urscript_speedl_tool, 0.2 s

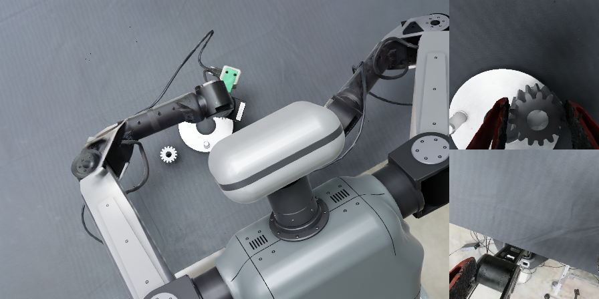R 180 1253 257, -20 96 -19, 73 28 63, 92. L -2 1306 406, 8 97 24, 95 0 -32, 42. Camera 1368, 0 97 23, 100 0 0

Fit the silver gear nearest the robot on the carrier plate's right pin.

speedl(in_tool([0.000, 0.000, 0.000, 0.00, 0.00, 0.00]), a=5) # right
rq_move(0) # right
speedl(in_tool([-0.001, -0.001, 0.006, 0.00, 0.00, 0.00]), a=5) # left
rq_move(255) # left
